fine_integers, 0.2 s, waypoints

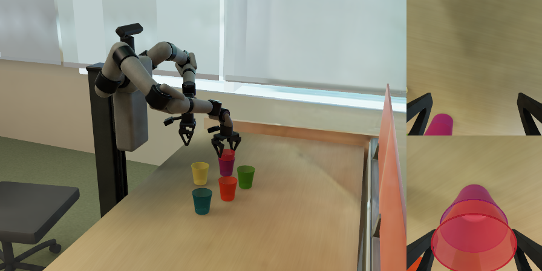R 424 51 105, 1 -1 -100, 52 85 0, 76. L 225 88 130, 0 0 -100, -26 97 0, 89. Camera 941 -1727 863, -31 89 -34, 94 33 0
42403,5051,10452,8517,30132,-55,7561,22518,8795,13001,-4055,31143,27,8858

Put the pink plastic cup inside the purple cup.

42127,4968,10264,8268,30294,-60,6432,22510,8806,13008,-4056,31148,31,8996
